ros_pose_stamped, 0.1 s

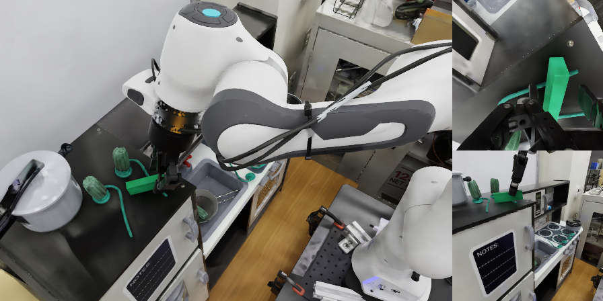R 508 283 403, 22 26 -94, -73 68 1, 48. Camera 215 506 964, 31 -50 -81, -85 -53 0
pose: {position: {x: 0.5079, y: 0.2829, z: 0.4031}, orientation: {x: -0.391, y: 0.904, z: 0.074, w: 0.156}}
gripper: {position: 0.0480}

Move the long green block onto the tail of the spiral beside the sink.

pose: {position: {x: 0.5084, y: 0.2823, z: 0.4001}, orientation: {x: -0.390, y: 0.903, z: 0.071, w: 0.168}}
gripper: {position: 0.0479}
